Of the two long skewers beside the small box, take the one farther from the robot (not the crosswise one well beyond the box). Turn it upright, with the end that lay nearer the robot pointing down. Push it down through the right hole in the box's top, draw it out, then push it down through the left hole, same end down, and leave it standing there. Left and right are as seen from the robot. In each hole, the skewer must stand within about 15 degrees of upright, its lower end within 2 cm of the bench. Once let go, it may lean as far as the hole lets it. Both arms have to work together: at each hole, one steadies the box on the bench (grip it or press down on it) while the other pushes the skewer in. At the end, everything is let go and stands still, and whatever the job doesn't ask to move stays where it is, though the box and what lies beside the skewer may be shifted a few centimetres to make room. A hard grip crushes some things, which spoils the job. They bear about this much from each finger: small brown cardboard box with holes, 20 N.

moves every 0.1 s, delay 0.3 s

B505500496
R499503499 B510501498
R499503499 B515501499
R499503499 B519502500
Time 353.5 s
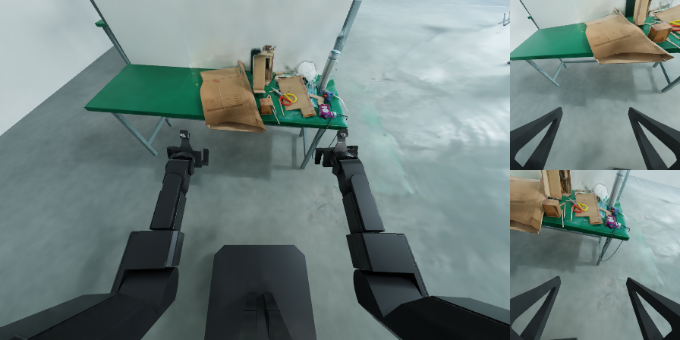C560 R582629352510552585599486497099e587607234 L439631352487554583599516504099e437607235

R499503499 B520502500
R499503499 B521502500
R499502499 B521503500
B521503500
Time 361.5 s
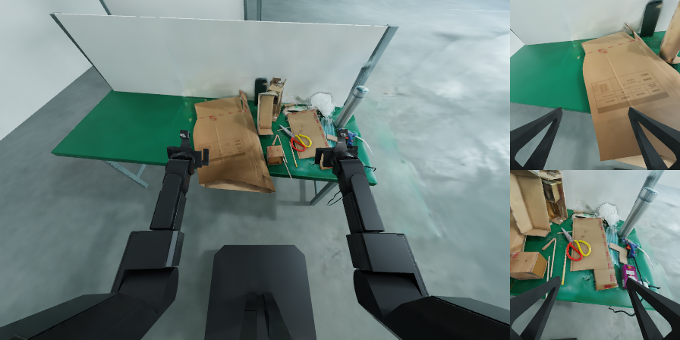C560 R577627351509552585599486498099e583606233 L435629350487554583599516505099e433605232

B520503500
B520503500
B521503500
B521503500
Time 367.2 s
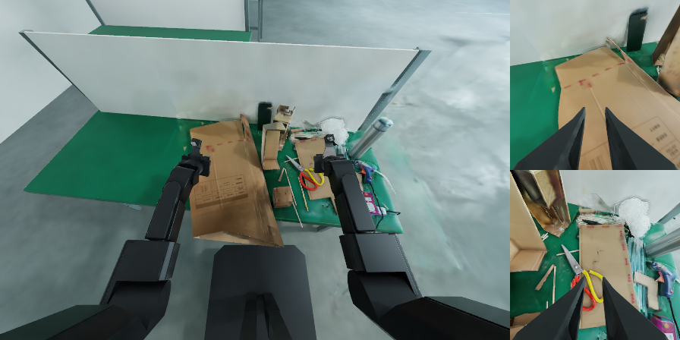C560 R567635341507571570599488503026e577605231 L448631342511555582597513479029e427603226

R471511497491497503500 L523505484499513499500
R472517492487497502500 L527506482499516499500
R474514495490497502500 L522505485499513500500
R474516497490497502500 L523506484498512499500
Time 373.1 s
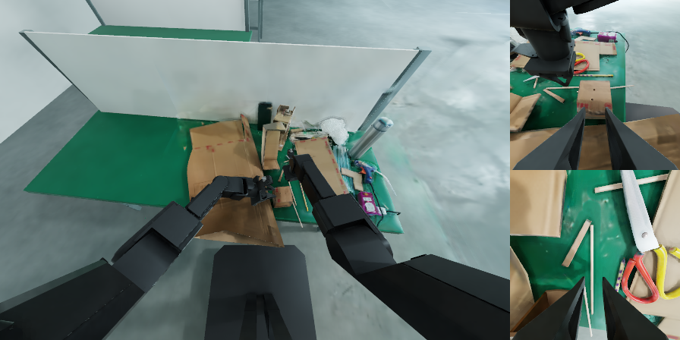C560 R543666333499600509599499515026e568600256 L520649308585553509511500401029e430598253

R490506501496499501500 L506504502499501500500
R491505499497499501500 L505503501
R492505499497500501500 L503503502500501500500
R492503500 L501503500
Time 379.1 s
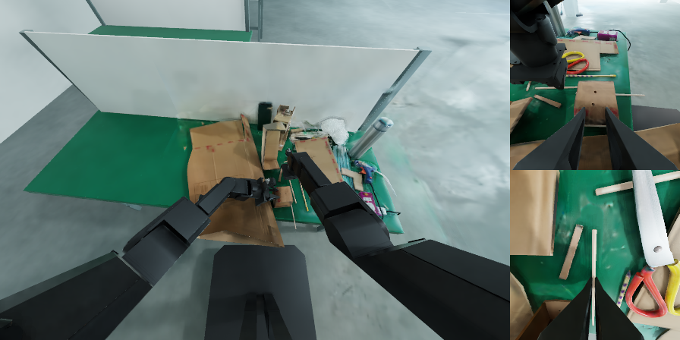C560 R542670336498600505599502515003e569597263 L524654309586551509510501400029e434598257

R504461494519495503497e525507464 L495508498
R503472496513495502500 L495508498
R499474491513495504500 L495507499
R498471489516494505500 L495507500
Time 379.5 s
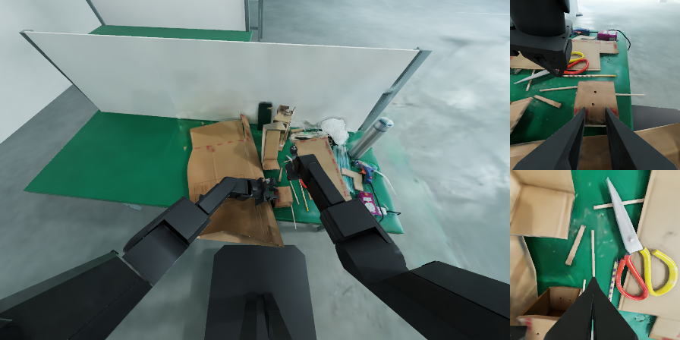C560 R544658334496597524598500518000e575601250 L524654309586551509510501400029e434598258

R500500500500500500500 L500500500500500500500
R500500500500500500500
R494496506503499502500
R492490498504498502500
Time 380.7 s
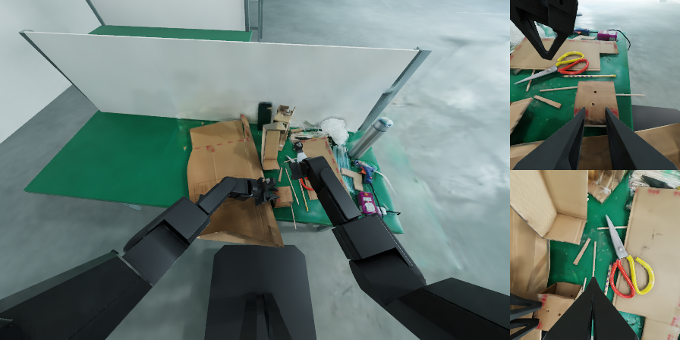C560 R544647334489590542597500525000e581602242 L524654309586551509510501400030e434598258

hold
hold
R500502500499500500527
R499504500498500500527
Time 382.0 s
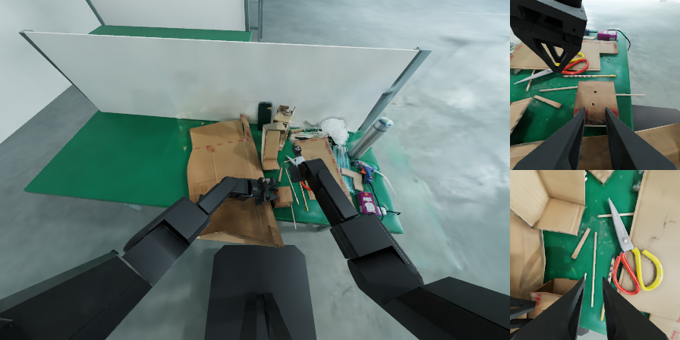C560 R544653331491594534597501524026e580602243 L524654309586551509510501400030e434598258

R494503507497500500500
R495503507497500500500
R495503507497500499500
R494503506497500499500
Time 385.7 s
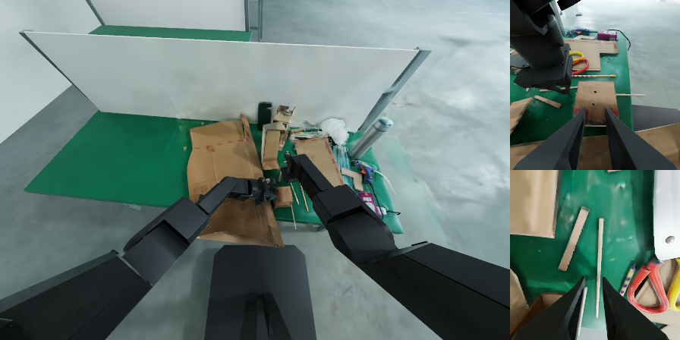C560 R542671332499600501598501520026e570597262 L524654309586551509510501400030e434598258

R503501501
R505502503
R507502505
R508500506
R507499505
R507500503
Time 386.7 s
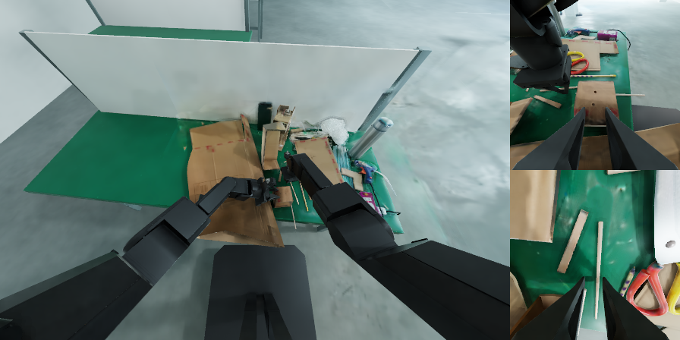C560 R542672333499600500598501521026e570596264 L524654309586551509510501400030e434598258

R504499502
R504500501
R503500500
R503500500
R503501500
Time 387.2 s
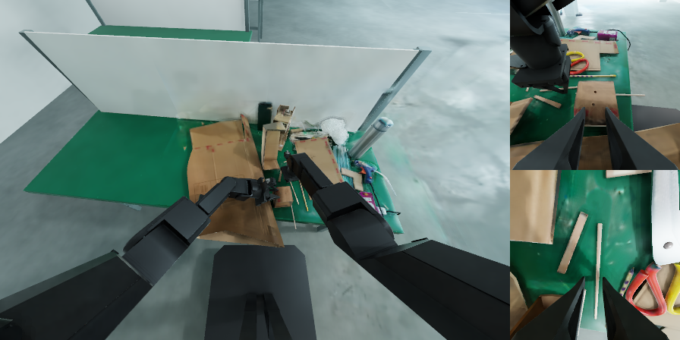C560 R542671333499600500598501521026e570596264 L524654309586551509510501400030e434598258

R503501500
R503501500
R502500500
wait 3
R501502500
R501503500
R502504500
R502503501
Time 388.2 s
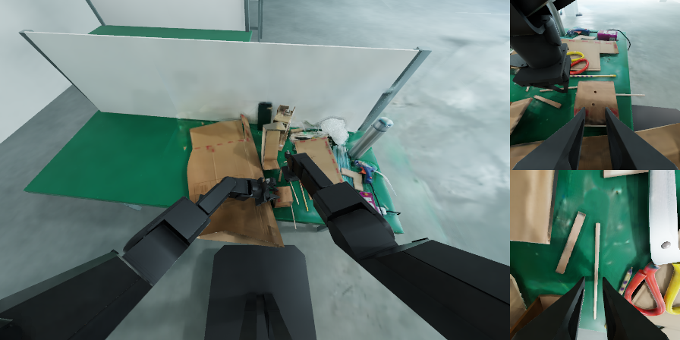C560 R542671333499600500598501521026e570596264 L524654309586551509510501400030e434598258

R502503501
R501503501
R501503500
R500503500
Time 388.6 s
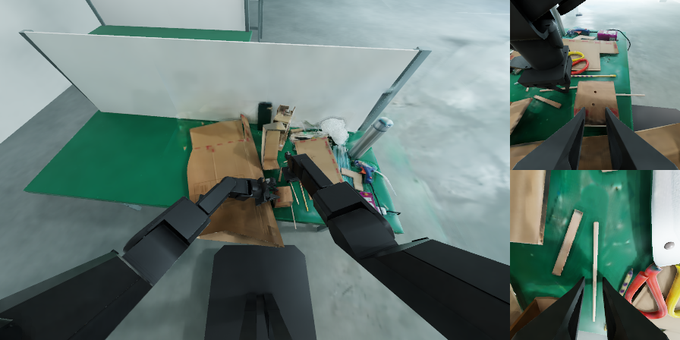C560 R543673333499600500598501521026e570596265 L524654309586551509510501400030e434598258

R500500500
hold
hold
hold
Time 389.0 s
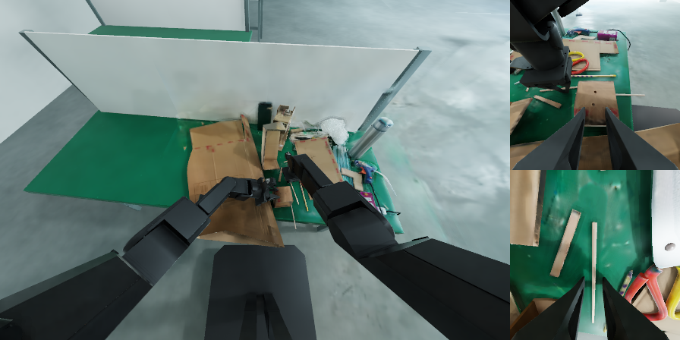C560 R543673333499600500598501521026e570596265 L524654309586551509510501400030e434598258

R500501500
R500502500
R500502500
R500502500
R500502500
R500502500
R500502500
R500502500
R500502500
R500502500
R500502500500500500488
R500502500500500500488
R498502499500500500494
R495502498
R496502498
R496502498
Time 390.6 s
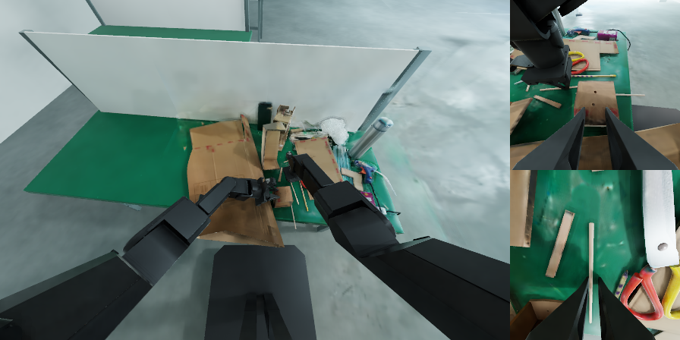C560 R545673334500600500598500521014e571595265 L524654309586551509510501400030e434598258

R496502498500499501495
R496502499500500501495
R495502498
R495502497
R497502497
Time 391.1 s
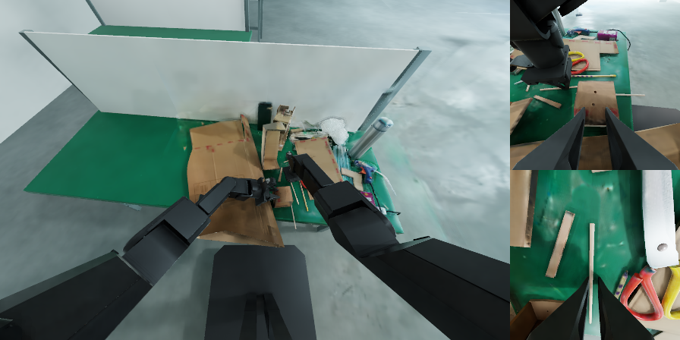C560 R545673334500600501598500521011e571595265 L524654309586551509510501400030e434598258

R497502497
R497502498
R497501498
R497501498
R497501499
R497500500
R498501499
R498501499
R498501499
R498500500
R498500500
R498501499500499500492
R497501499499499500492
hold
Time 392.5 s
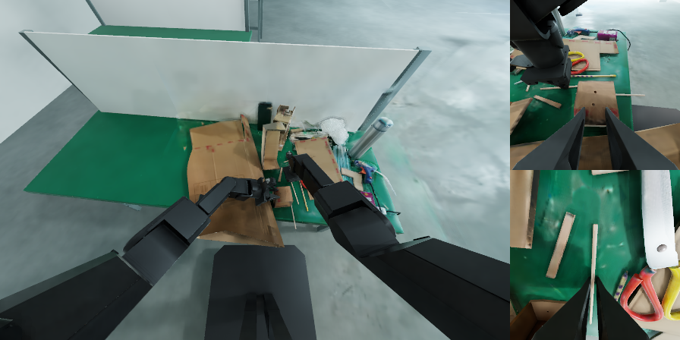C560 R545673334499600501598500521008e571595265 L524654309586551509510501400030e434598258

hold
R499502498
hold
hold
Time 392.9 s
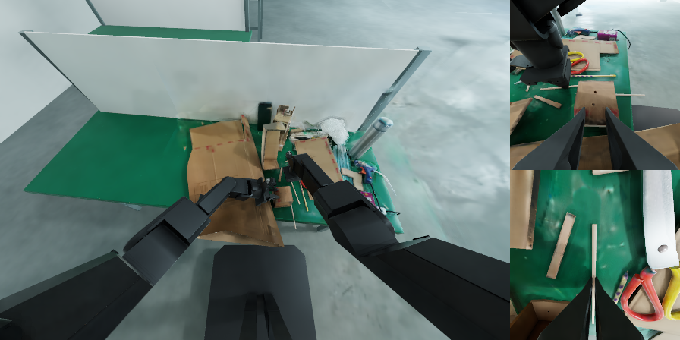C560 R544673334500600500598500521003e571595265 L524654309586551509510501400030e434598258

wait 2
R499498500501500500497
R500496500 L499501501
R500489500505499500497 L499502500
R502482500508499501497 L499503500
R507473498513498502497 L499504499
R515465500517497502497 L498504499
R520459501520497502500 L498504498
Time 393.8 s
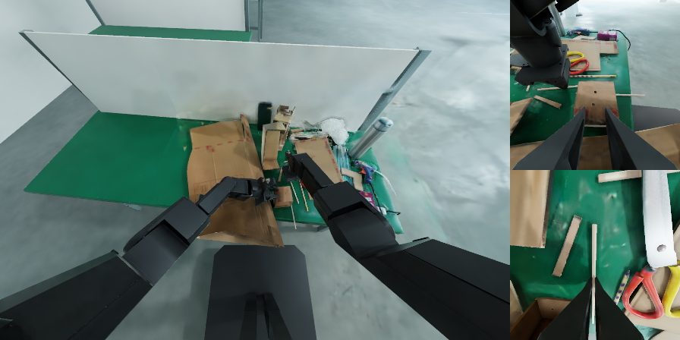C560 R542671334498600503598501521003e571596263 L524654309586551509510501400030e434598258

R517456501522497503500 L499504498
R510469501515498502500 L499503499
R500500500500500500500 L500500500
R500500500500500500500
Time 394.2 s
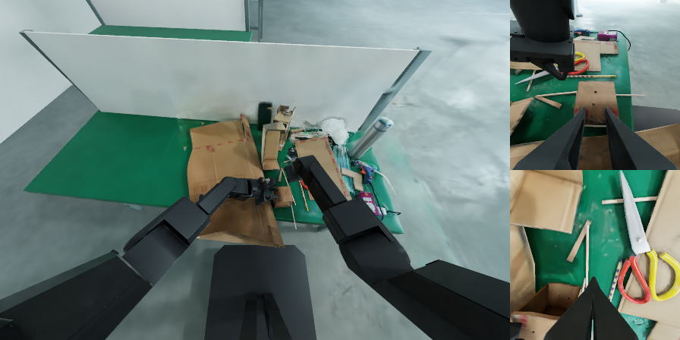C560 R543660333493597523597501525000e577600251 L524654309586550509510501400030e434598258

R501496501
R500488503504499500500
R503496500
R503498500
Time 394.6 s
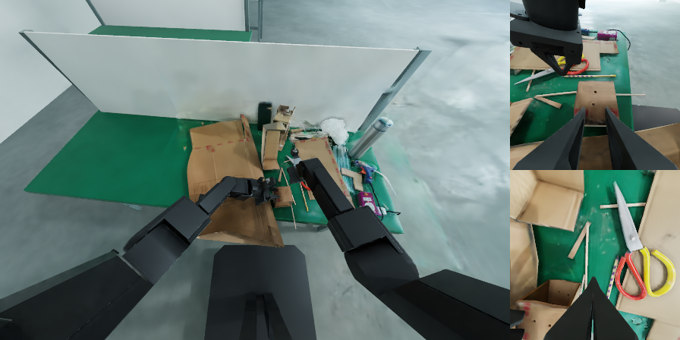C560 R544657332491596527597502526000e579601247 L524654309586551509509501400030e434598258

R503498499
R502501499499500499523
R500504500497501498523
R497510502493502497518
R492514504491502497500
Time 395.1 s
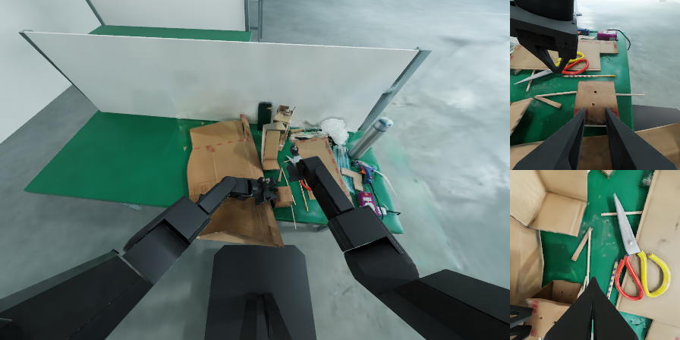C560 R543656333490595529596502526002e578601247 L524654309586551509509501400030e434598258

R487511510491501496500
R488509510492501496500
R492506507495501497500
R495506505495500498500
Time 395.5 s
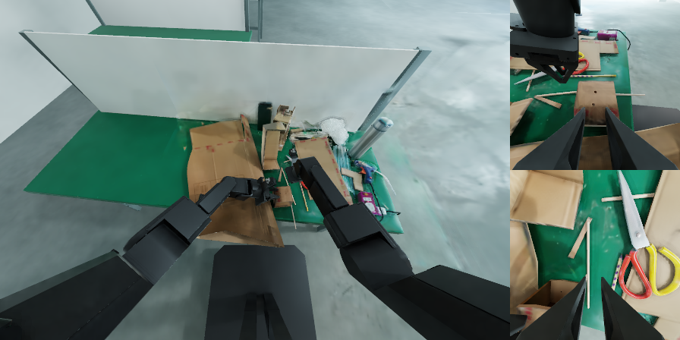C560 R542661331494598519597502523022e576601250 L524654309586551509509501400030e434598258

R496506505495500498500
R495504508496500498500
R494503507497499499500
R497504505497499498500
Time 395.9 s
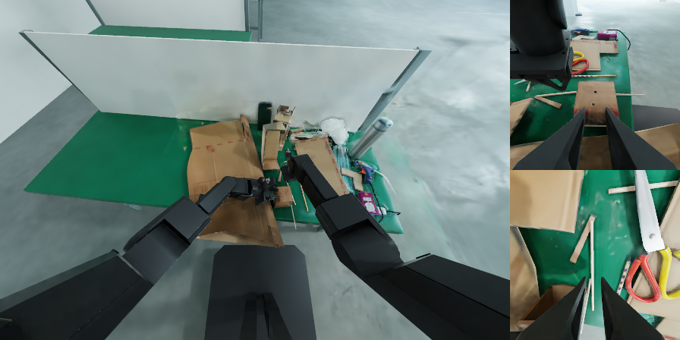C560 R540665332497600510598500521022e572600256 L524654309586551509509501400030e434598258

R499504505497500498500
R498502506
R497500507499499499500
R498498506
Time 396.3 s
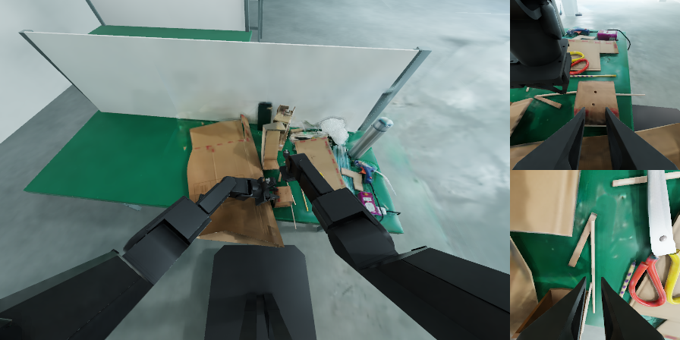C560 R539668332499600504598500520022e570598260 L524654309586551509509501400030e434598258

R497496507
R496495507
R496495507
R496495507
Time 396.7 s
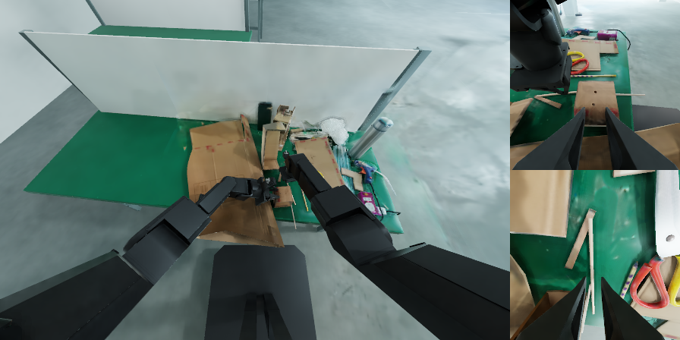C560 R540669332500600501598500520022e569598262 L524654309586551509509501400030e434598258

R497496506
R499498503
hold
hold
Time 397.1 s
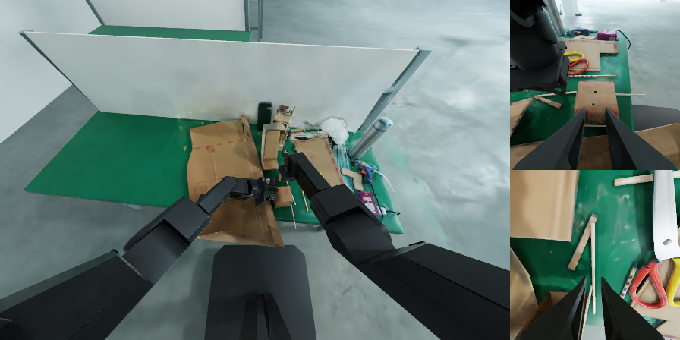C560 R539668333500600502598500521022e569597262 L524654309586551509509501400030e434598258

hold
R501503500
R501506500
R500508499
R499507500
R498506500
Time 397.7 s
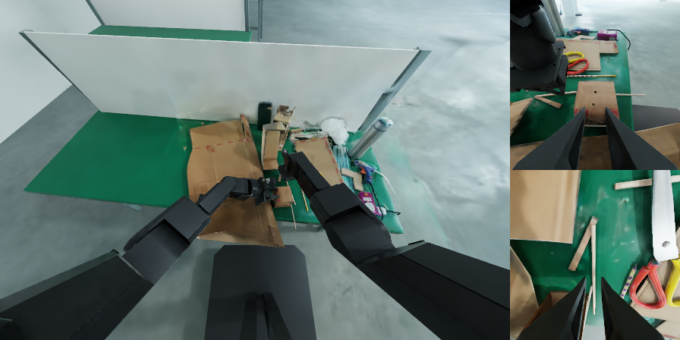C560 R539669333500600502598499521022e568597263 L524654309586551509509501400030e434598258

R499505501
R499505500
R499504500
R499503500
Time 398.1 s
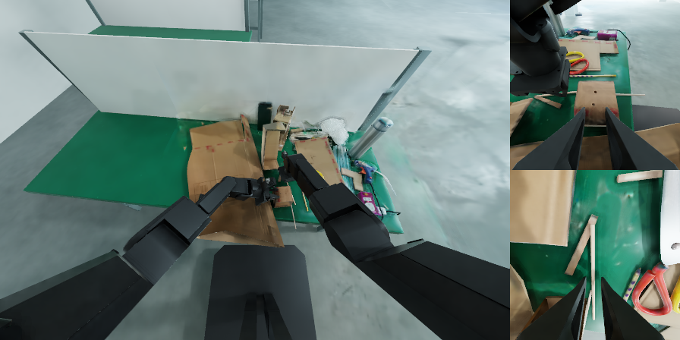C560 R539671333500600502598499521022e568597264 L524654309586551509509501400030e434598258

R499503501
R499501501
hold
hold
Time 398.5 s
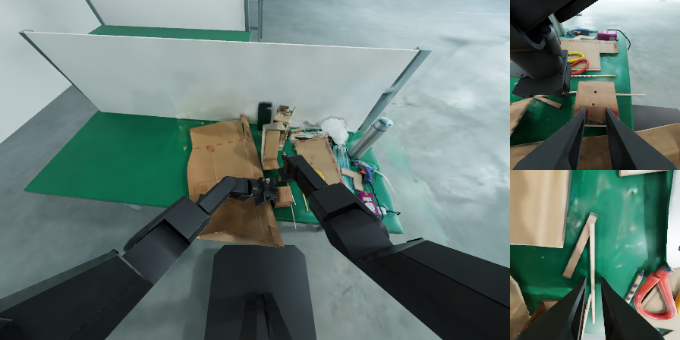C560 R539673333501600502598499521022e567597264 L524654309586551509509501400030e434598258

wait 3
R498501500500500501492
R498501500500500501492
R499501500500500500490
R500501500500500500495
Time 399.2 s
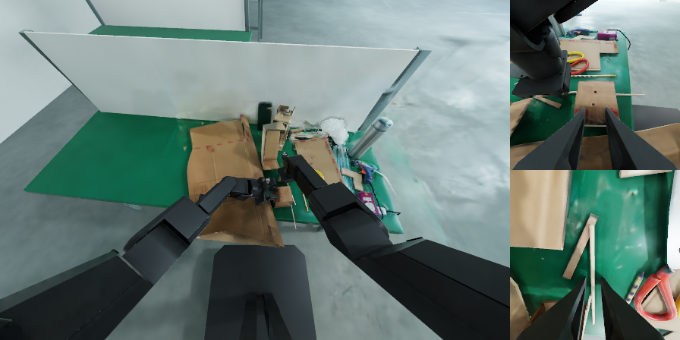C560 R539673333501600502598499521021e567596265 L524654309586551509509501400030e434598258

hold
hold
hold
hold
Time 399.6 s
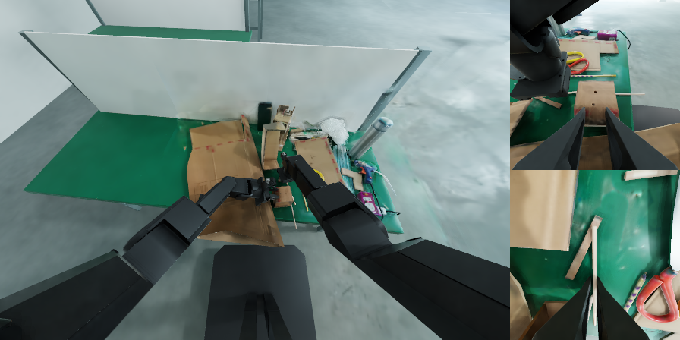C560 R538673333500600502598500521008e567596265 L524654309586551509509501400030e434598258

hold
R501502499
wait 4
R501501499500501500492
R501501499500501500492
R502501499
R502502499
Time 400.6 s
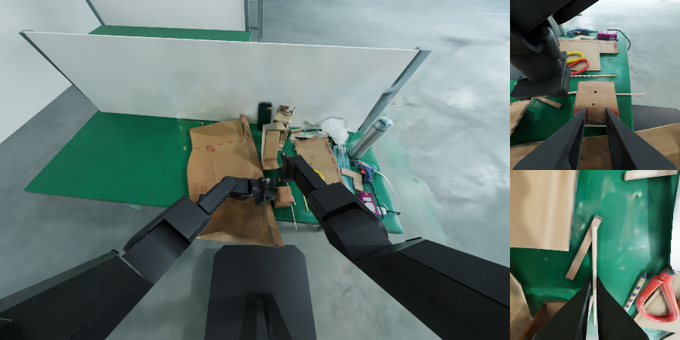C560 R538673333500600502598500521006e567596265 L524654309586551509509501400030e434598258

R502501499
R502501499
R502501499
R502501499
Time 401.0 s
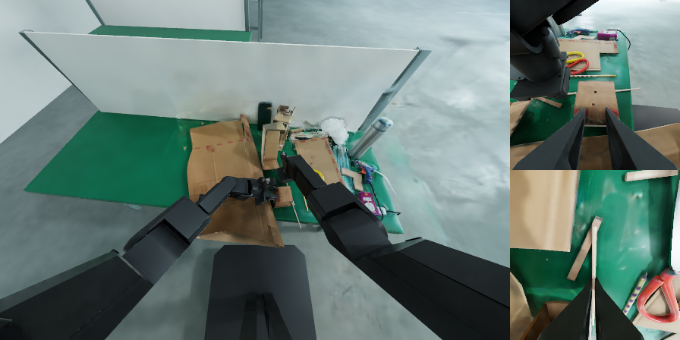C560 R538673333500600502598500521003e567596265 L524654309586551509509501400030e434598258

R502501499
hold
R501499499
R500497500
R500495501
R500493502
R501493502
R503494501
R504497499
R505499499
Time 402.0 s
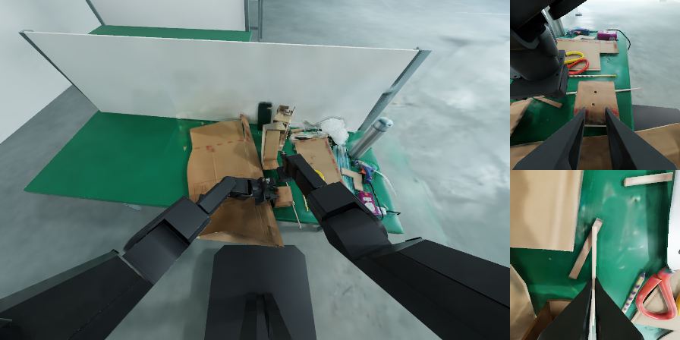C560 R537672334500600502598500521003e567596265 L524654309586551509509501400030e434598258

R506501497
R506501497
R506501497
R505502497
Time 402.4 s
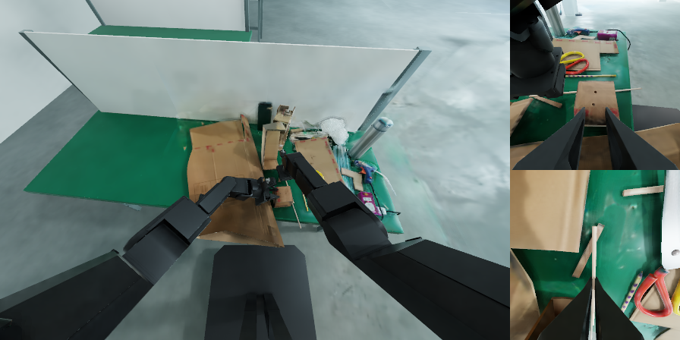C560 R537670335499600503598500522003e567596265 L524654309586551509509501400030e434598258

R504502497
R502501499
hold
hold
hold
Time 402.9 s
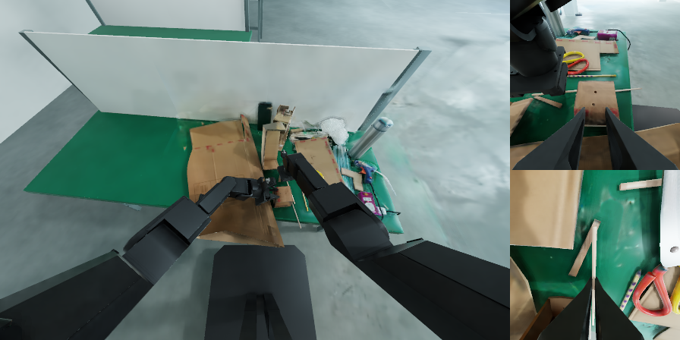C560 R538671334500600503598500521003e567597264 L524654309586551509509501400030e434598258

hold
R500498500
R501496500
R501489500503499501497
R503483500505499501497
R504473499511498503497
R503465501515497504497
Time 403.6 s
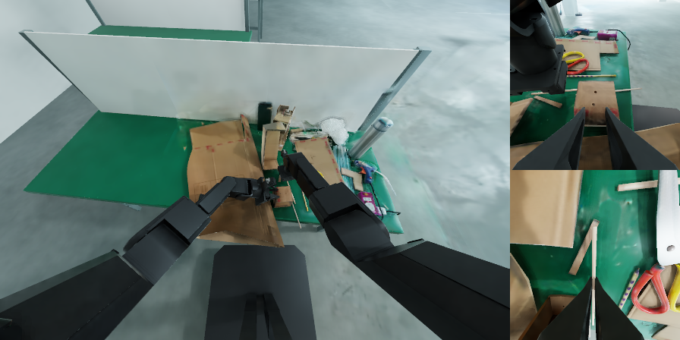C560 R538669334500600503598500522003e568597263 L524654309586551509509501400030e434598258

R503459500519497505497
R502456500520496506497
R501457497520495507497
R501460495520494507497
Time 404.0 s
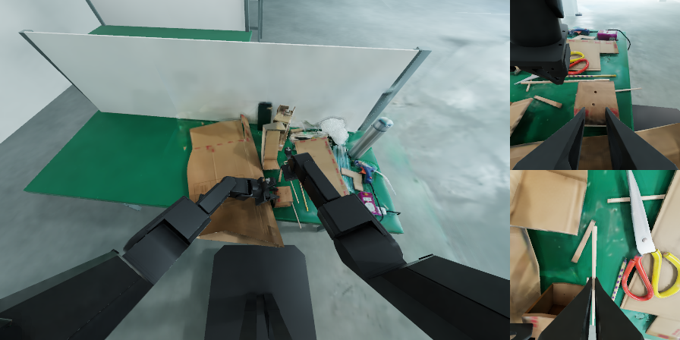C560 R540660333497598517597499524003e574600253 L524654309586551509509501400030e434598258

R500465492519493507497
R498468489518493508497
R498470487517492508497
R498471487517492507497
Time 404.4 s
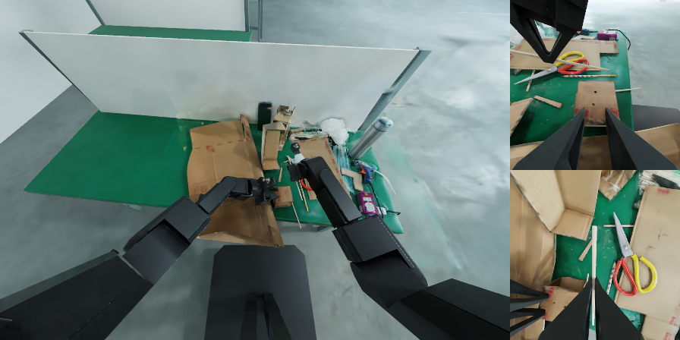C560 R541645331486590542595500532003e582602240 L524654309586551509509501400030e434598258

R500472487516492507497
R499473486516492508497
R501477487516492508497
R501482486514492509497
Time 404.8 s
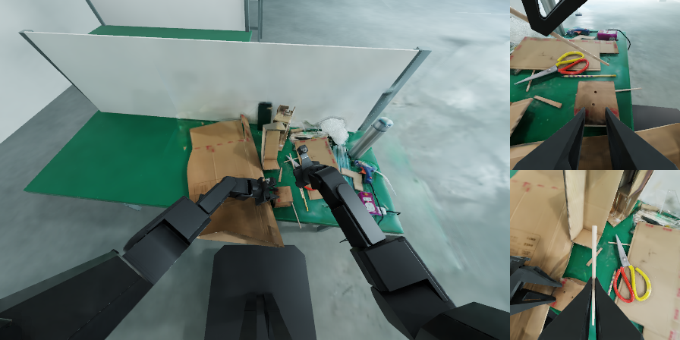C560 R539633326470574560590501544003e590601228 L524654309586551509509501400030e434598258

R503488486513492509497
R504491486512491510497
R505495486511491510497
R507498488510492509497
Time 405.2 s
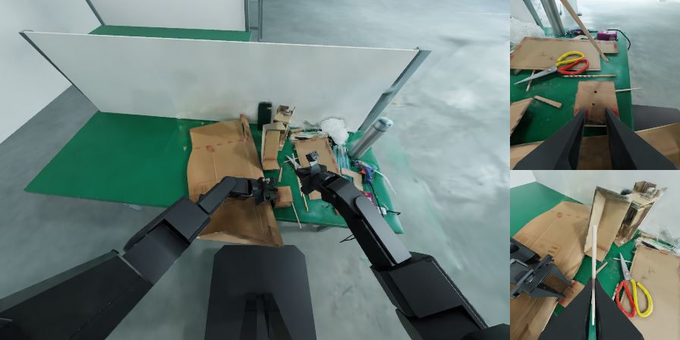C560 R538624321453554570583501555003e598597219 L524654309586551509509501400030e434598258

R508501487509491510497
R507501487510491510497
R509503488510492509497
R506503487509492509497
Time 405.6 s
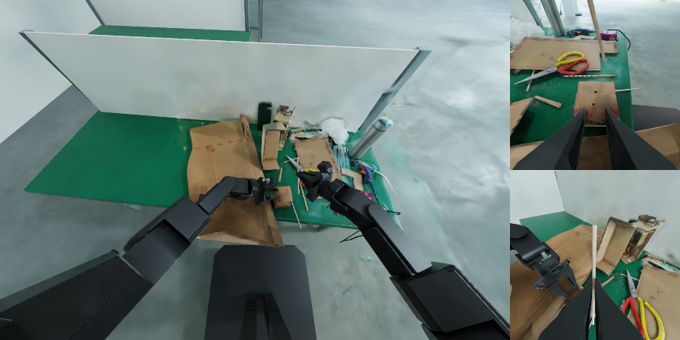C560 R537619315435530570573502568003e606593215 L524654309586551509509501400030e434598258

R503506489507493508497
R500507492506494506497
R495510498503496503497
R494510503501498501497
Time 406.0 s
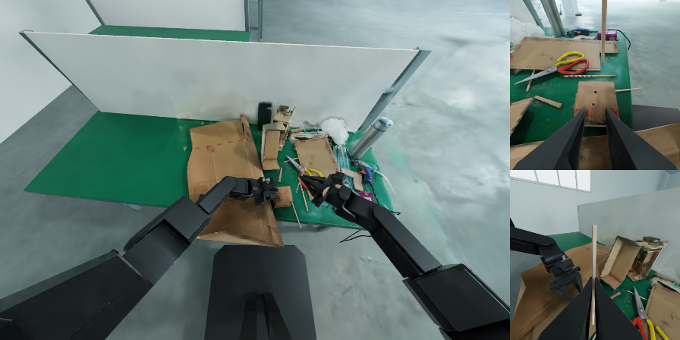C560 R539615310423506564564500577003e610590215 L524654309586551509509501400030e434598258

R494504506
R492501508
R490502508
R489502508
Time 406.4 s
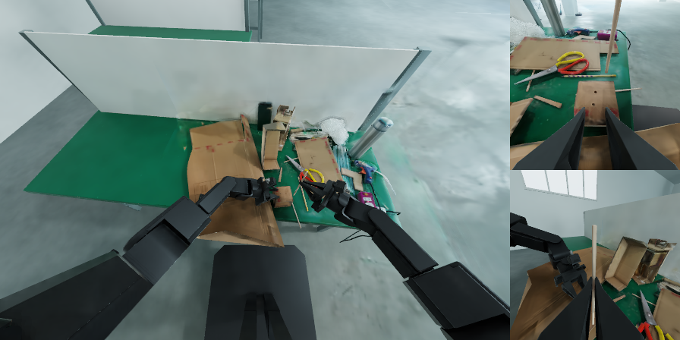C560 R538619307420501560560499580003e611589216 L524654309586551509509501400030e434598258

R489501507
R490501507
R491500507
R491499507
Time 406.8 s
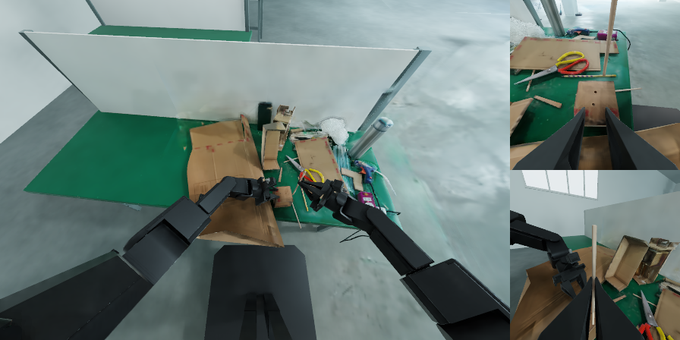C560 R537620308420502559559499581003e610590217 L524654309586551509509501400030e434598258

R492498506
R492498506
R493497506
R493498506
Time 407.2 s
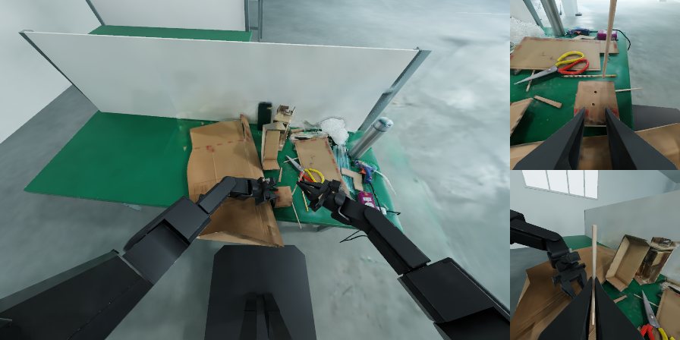C560 R536621308419502559559499581003e609591217 L524654309586551509509501400030e434598258

R495498504
R498500502
hold
hold
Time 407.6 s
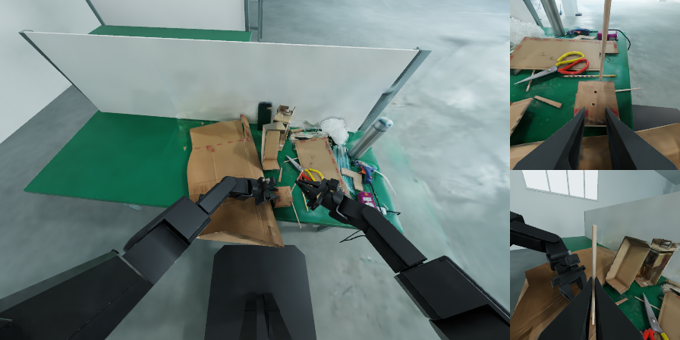C560 R535620309419501559559499581003e608591218 L524654309586551509509501400030e434598258

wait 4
R498502501
R496503501
R496504501
R496504501
R498504502
R497503502
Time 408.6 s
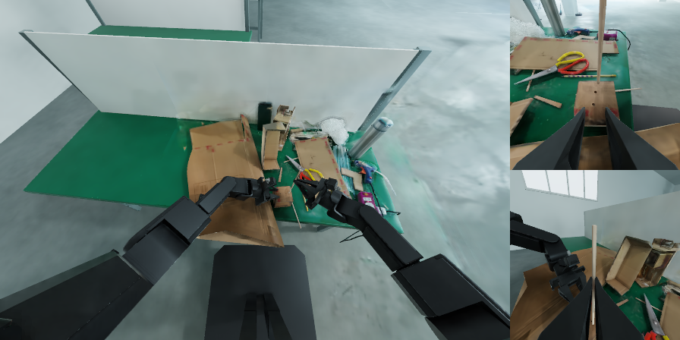C560 R534621310420500559559499580003e607592219 L524654309586551509509501400030e434598258

R498503501
R498503500
R498503500
R498502501
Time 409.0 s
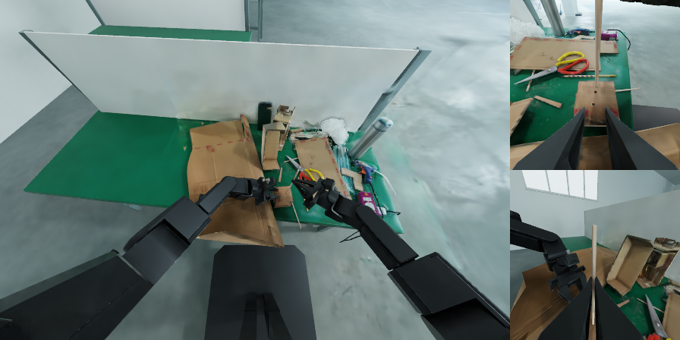C560 R533622310420500559559499580003e606593220 L524654309586551509509501400030e434598258

R499501501
R499501501
hold
R499501500
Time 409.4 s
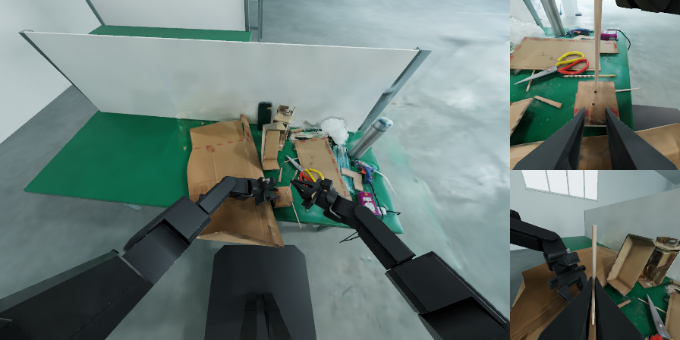C560 R532623310420501559559499580003e605593220 L524654309586551509509501400030e434598258

R500501500
R500502500
R500503500
R500503500
